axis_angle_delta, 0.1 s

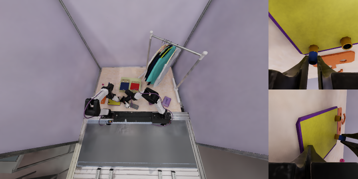R 171 191 19, -40 80 -44, 11 52 85, 0. L 213 326 47, 1 7 -100, -92 38 2, 16. Camera -164 -15 962, 47 3 -88, 1 -100 -3

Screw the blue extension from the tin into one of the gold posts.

right position: -0.1 -0.4 -0.8; rotation: -0.87 0.44 -0.24 2.2
left position: -0.1 0.0 -0.4; rotation: -0.89 0.37 0.29 1.2; gripper: 0.0
